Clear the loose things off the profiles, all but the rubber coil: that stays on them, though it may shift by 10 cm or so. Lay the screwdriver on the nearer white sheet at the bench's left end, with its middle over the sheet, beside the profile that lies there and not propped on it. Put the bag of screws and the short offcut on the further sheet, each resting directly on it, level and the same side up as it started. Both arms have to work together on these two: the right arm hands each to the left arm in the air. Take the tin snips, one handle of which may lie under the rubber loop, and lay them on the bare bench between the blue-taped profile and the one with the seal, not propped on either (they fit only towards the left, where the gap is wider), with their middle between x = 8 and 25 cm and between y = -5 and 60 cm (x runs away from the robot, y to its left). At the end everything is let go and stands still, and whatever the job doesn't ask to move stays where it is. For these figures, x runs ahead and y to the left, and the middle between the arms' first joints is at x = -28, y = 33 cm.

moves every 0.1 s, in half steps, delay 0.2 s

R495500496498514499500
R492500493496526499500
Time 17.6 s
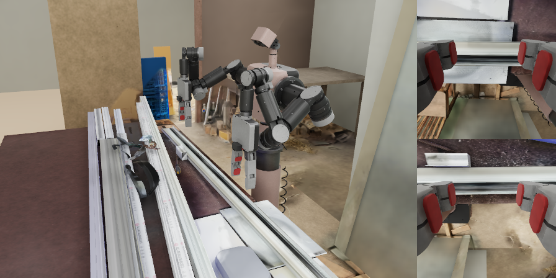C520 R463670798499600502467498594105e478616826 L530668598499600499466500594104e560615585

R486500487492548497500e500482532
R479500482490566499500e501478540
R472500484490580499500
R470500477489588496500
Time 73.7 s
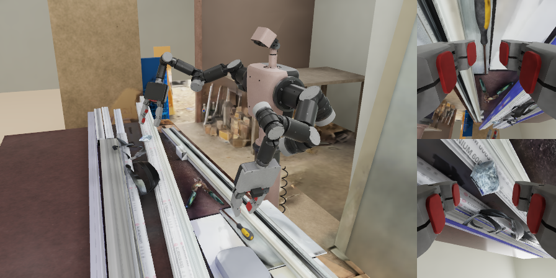C520 R404677816477588458587500451094e484609849 L527686568484591539406497466043e585613569

hold
hold
hold
hold
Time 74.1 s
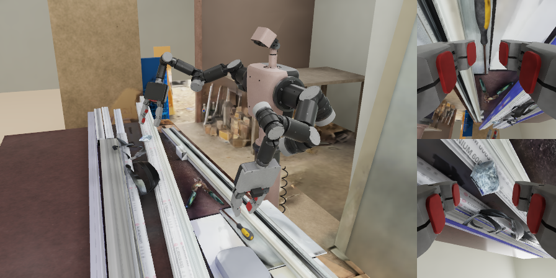C520 R404677816477588458587500451094e484609849 L527686568484591539406497466045e585613569

hold
hold
hold
hold
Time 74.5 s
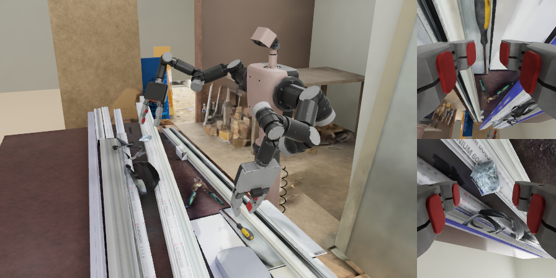C520 R404677816477588458587500451094e484609849 L527686568484591539406497466042e585613569

hold
hold
hold
hold
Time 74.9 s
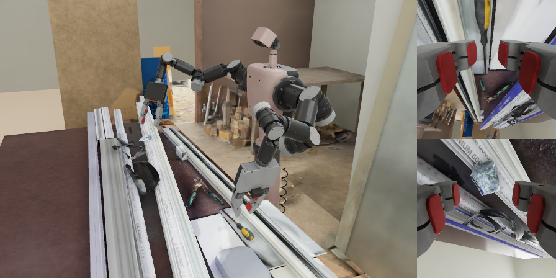C520 R404677816477588458587500451094e484609849 L527686568484591539406497466044e585613569

hold
hold
hold
hold
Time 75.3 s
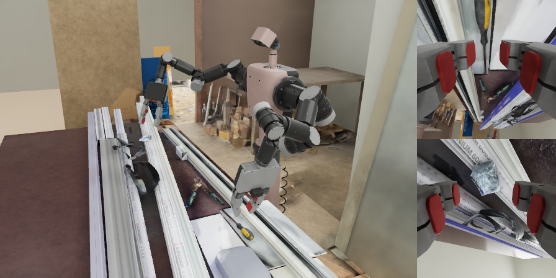C520 R404677816477588458587500451094e484609849 L527686568484591539406497466044e585613569

hold
hold
hold
hold
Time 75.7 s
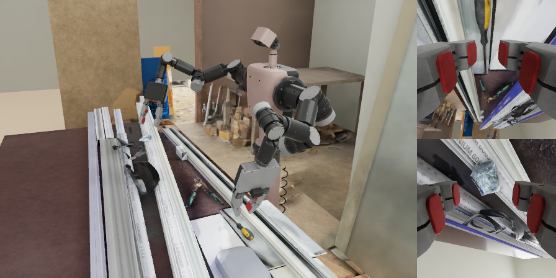C520 R404677816477588458587500451094e484609849 L527686568484591539406497466046e585613569

hold
hold
hold
hold
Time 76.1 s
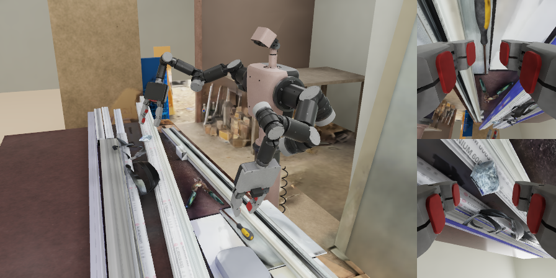C520 R404677816477588458587500451094e484609849 L527686568484591539406497466044e585613569

hold
hold
hold
hold
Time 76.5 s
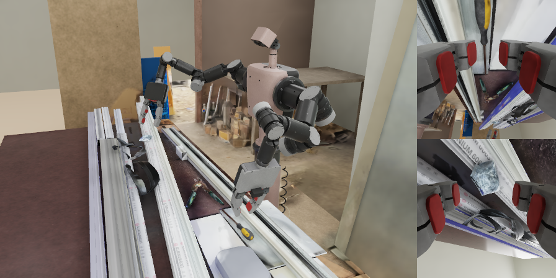C520 R404677816477588458587500451094e484609849 L527686568484591539406497466044e585613569

hold
hold
hold
hold
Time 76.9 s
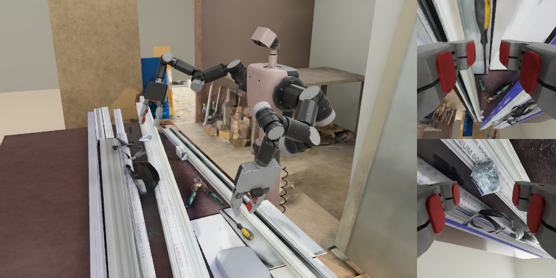C520 R404677816477588458587500451094e484609849 L527686568484591539406497466045e585613569

hold
hold
R492516493 L491496514497510503540
R484532484 L482494528494522504540
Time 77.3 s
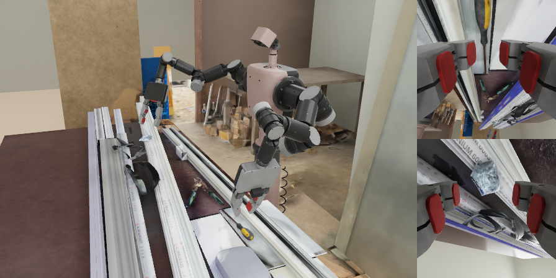C520 R404677816477588458587500451094e483610848 L527686568484591539406497466042e584613569

R480548472 L466490550490538509536
R478556467 L454484565487550513524
R484546473 L449482575487556514510
R489534482 L445482580485560514500
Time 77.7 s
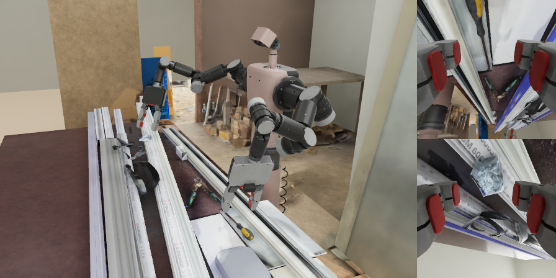C520 R400686811477588458587500451094e482611846 L521684577488592536401490492106e579614572

R493526485 L444482582485562514500
R494522487 L442480582484562516500
R494522487 L446480577485558514500
R494522487 L453482570485554512500
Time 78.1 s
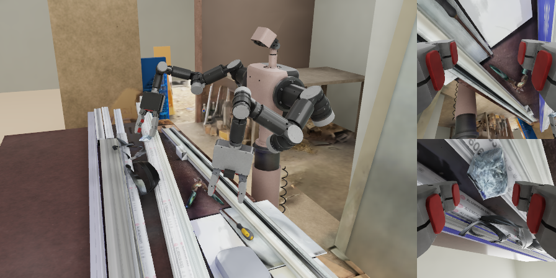C520 R398692808477588458587499451094e481612842 L510681595493595530409481537106e568613578

R496512492500500500482 L465486552490538509500
R501504498500500500482 L475492536494526506500
R500502500500500500483 L488496517497514503500
R500502500500500500482 L496498505
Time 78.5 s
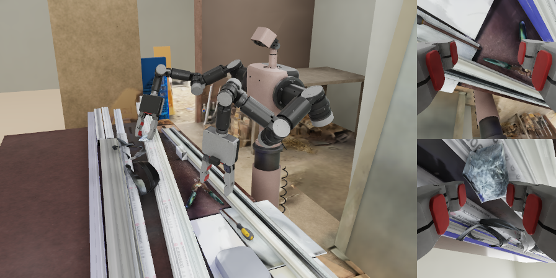C520 R397695806477588458588500452077e481613841 L502678606494597524426480564106e560610584

R500502500500500500489 Le496510507
R500504500500500500492 Le495512509
R500504500500500500511
R500504500
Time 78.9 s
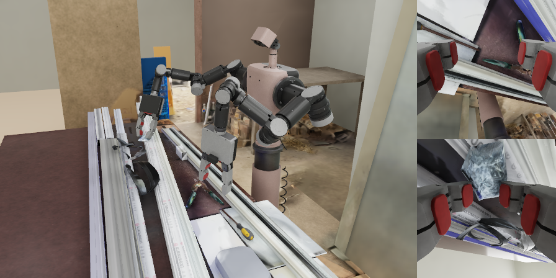C520 R397695806477588458587500451050e481614841 L501677607494597524427479565106e558610585

R500502506500510500500
R497502514500520500500
R499504521500530500500
R497502527500536500500
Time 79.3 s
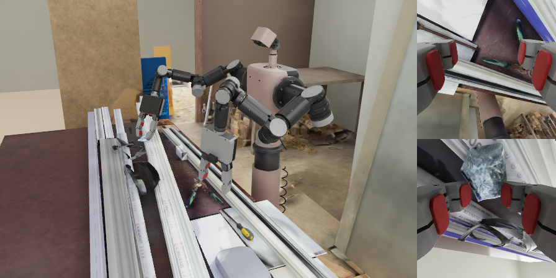C520 R396695807474588460584500445049e483619842 L501677607494597524427479566106e558610586

R497504527500536500500
R497506527500538500500
R499504527502538501500
R498502525500538500500 Le496510507
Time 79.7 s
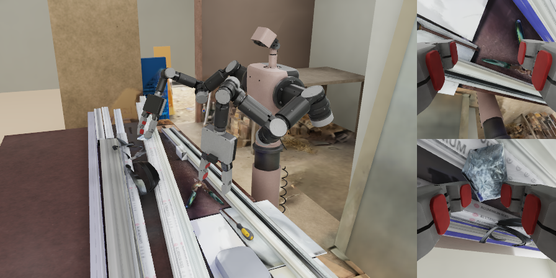C520 R395695813464588469565499424048e488629845 L501677607494597524427479565106e558610586

R496502524500538500500 Le495510509
R498504525500538500500
R495502521500536500500
R492502518500534500500
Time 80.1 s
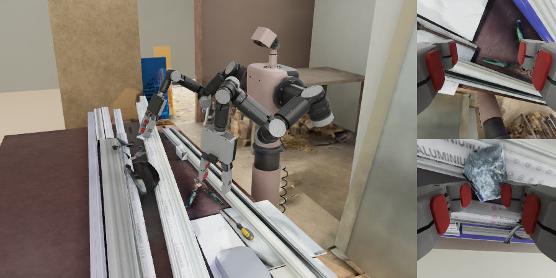C520 R395695819456588481539499408048e491636843 L501677607494597524427479566106e557611587

R484502509500520500500
R479502499500508500500
R476502496
R477504494
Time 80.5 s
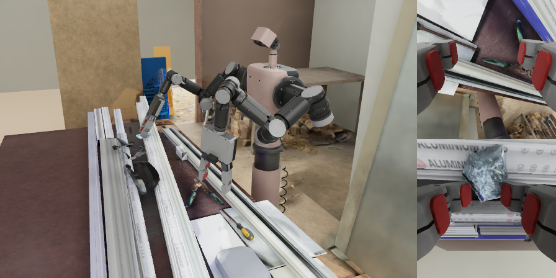C520 R392695822453588488523499403048e491637839 L501677607494597524427479566106e557611587

R482512496
R488518498
R491520497
R491520497
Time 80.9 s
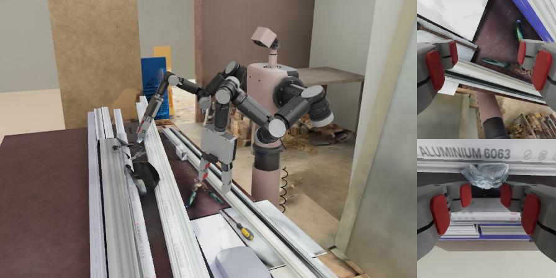C520 R388698821453588488523499403048e489636838 L501677607494597524427479566106e557611587

R494512498500500500518
R500506500500500500518 Le496510507
R500502500500500500526 Le495510509
R500502500500500500519
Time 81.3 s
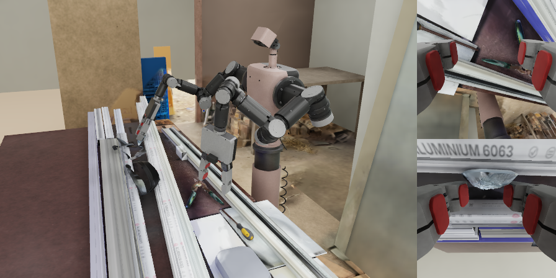C520 R387700821453588488523499403063e489636837 L501677607494597524427479566106e557611587

R498500499500500500506
hold
hold
hold
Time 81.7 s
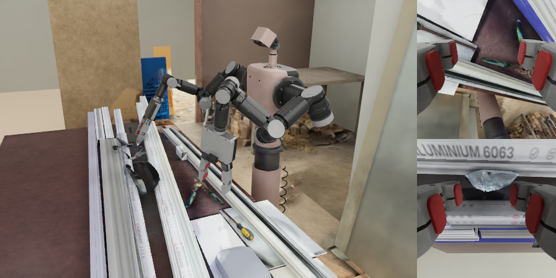C520 R387701821454588489522499403085e489636837 L501677607494597524427479566106e556612588

hold
hold
R503512499503500492500
R503522499505500487500
R501526498505500485500
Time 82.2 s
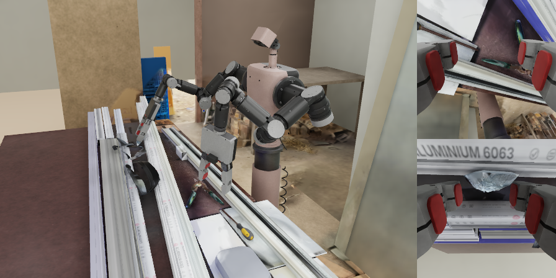C520 R387702821456589490522500403085e488634836 L501677607494597524427479566106e556612588

R501526498505500485500
R501524498503500484500
R501524498503500484500
R501514498503500492480
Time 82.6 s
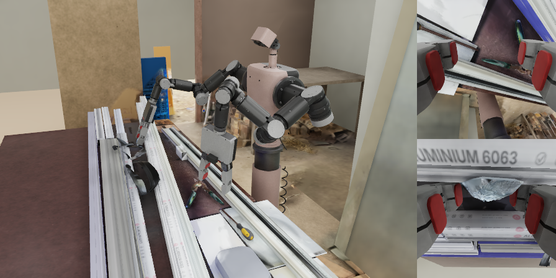C520 R387708821466594492522500402085e482626832 L501677607494597524427479566106e556612588

R502504501501500498480
R500504500500500500488
R498504499500500500486
R500504500500500500496
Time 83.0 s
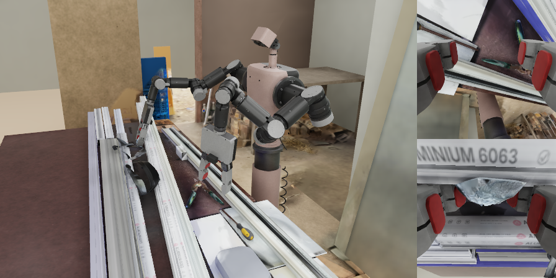C520 R387710820469595493522500403055e479619829 L501677607494597524427479566106e556612588

hold
hold
R500502500500500500513
hold
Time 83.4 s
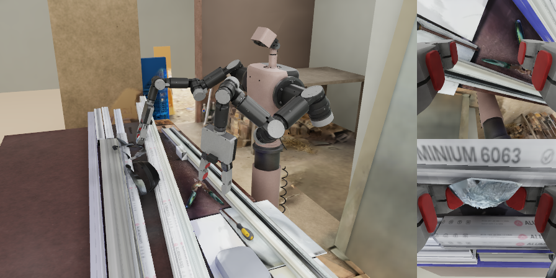C520 R387710821469595493522500402044e479619829 L501677607494597524427479566106e556612588

R500500500500500500512
hold
R500500500500500500511
hold
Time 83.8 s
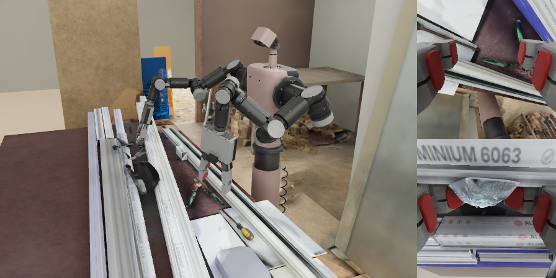C520 R387710821469595493522501402049e479619829 L501677607494597524427479566106e556612588

R500500500500500500508
hold
R500500500500500500507
hold
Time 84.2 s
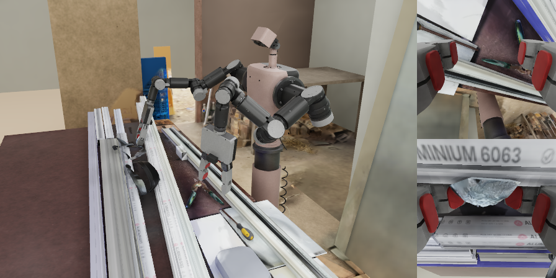C520 R387710821469595493522500403045e479619829 L501677607494597524427479566106e556612588

R500500500500500500506
hold
R500500500500500500505
hold
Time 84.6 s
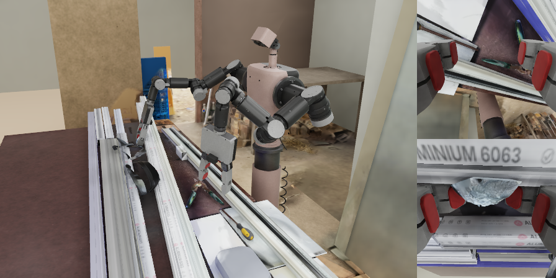C520 R387710821469595493522500403046e479619829 L501677607494597524427479566106e556612588

R500500500500500500505
hold
hold
hold
